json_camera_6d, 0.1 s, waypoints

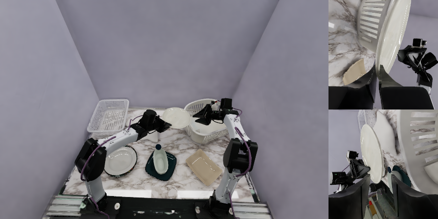R 209 53 870, -75 -5 66, 46 68 58, 44. L 30 98 857, 61 -11 78, 35 -85 -40, 7. Camera 902, 2 -71 -71
{"right": {"position": [0.209, 0.053, 0.870], "rotation": [0.475, -0.734, 0.485, 0.457, 0.677, 0.577], "gripper": 0.044}, "left": {"position": [0.030, 0.098, 0.857], "rotation": [-0.707, -0.517, 0.483, 0.350, -0.848, -0.397], "gripper": 0.007}}

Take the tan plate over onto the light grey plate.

{"right": {"position": [0.243, 0.055, 0.833], "rotation": [0.450, -0.752, 0.481, 0.475, 0.658, 0.584], "gripper": 0.044}, "left": {"position": [-0.016, 0.124, 0.836], "rotation": [-0.706, -0.515, 0.486, 0.336, -0.848, -0.410], "gripper": 0.000}}
